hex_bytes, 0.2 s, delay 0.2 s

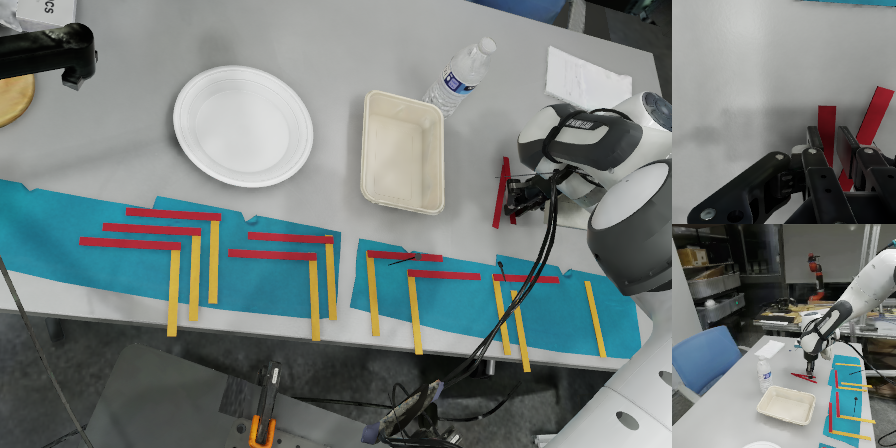R 631 852 449, 0 100 0, -100 0 0, 19. Camera 865, 29 88 38, 95 -31 0

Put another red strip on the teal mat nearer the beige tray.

8157FC70A7FF800820FF8
